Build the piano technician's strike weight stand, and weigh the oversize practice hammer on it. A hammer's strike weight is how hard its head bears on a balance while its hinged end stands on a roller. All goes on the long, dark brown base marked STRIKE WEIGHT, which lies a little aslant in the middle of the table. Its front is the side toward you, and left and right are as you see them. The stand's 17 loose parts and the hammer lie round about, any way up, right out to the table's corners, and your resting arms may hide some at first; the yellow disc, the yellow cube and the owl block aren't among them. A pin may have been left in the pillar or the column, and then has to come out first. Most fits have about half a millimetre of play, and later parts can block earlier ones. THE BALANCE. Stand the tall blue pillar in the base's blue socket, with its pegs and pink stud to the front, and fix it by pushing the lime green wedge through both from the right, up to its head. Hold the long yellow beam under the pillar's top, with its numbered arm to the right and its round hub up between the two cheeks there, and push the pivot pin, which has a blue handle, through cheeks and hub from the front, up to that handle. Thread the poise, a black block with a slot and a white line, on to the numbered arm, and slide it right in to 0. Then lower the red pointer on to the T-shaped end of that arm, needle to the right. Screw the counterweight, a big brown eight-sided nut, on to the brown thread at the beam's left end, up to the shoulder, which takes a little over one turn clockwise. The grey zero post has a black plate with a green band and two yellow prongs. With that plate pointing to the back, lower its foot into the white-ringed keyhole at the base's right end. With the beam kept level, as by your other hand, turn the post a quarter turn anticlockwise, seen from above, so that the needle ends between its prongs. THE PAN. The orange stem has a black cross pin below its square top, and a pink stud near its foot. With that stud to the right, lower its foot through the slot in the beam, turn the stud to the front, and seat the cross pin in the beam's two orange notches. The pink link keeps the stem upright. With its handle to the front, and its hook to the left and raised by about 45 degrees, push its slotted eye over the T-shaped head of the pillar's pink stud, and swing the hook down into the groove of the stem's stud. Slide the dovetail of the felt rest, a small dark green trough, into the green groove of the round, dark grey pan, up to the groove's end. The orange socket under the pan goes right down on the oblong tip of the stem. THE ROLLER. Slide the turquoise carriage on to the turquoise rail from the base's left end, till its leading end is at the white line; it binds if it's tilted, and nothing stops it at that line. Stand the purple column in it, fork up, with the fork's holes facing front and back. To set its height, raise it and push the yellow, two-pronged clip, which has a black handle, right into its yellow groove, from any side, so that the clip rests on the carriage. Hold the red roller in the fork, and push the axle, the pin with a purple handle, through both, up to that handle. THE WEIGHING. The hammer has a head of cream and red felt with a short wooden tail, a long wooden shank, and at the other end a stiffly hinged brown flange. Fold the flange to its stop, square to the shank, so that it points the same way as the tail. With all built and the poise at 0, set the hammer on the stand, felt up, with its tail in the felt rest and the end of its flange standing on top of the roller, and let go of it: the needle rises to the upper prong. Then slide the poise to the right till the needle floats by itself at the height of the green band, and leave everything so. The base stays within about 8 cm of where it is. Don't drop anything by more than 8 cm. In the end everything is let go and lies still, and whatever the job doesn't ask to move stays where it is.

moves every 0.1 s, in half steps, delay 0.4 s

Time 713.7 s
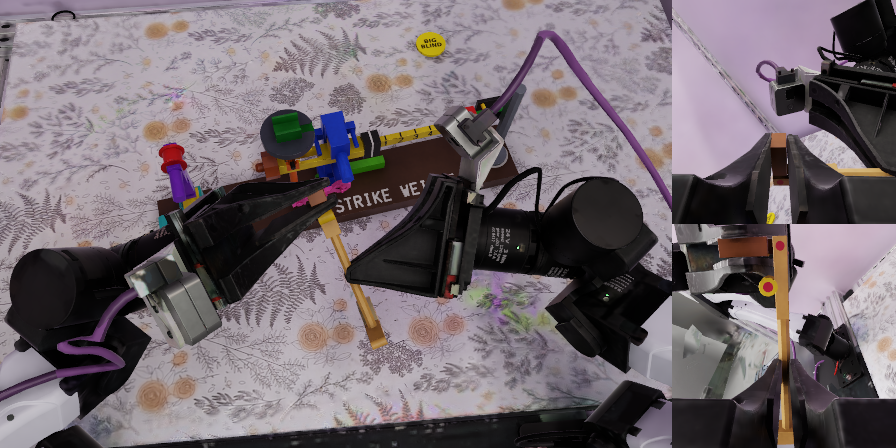C565 R501631302401485507492581558008 L499612310590459517540560431010

R500500500492500499493 L500522502515492507514
R500500500492500499493 L500522502515494507510
L500520502513494507509
R504488504510504505493 L500516500
